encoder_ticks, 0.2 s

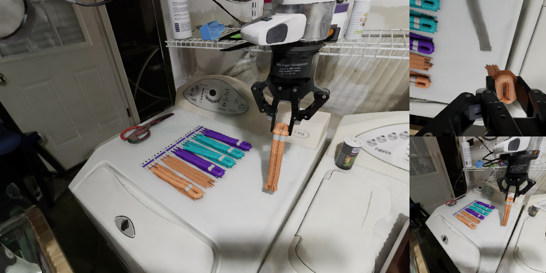R joints 16 34 -64 -86 31 101 117, 557 -360 210, -1 1 -100, 22 -97 -1, 31. Camera 194 -488 446, 59 58 -57, 66 -75 -8
2224,2434,1319,1065,2404,3195,3380,31

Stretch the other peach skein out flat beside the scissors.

2318,2371,1324,998,2351,3237,3223,0
